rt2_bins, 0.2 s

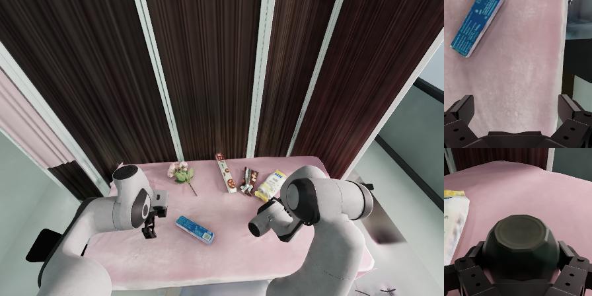R 486 -398 43, 55 -72 -41, -79 -61 0, 70. L 320 245 294, -5 -1 -100, -100 1 5, 85. Camera -49 -7 1075, 70 -5 -71, -9 -100 -2

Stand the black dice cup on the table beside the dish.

0 128 128 129 128 128 128 166 128 128 128 128 128 128 0
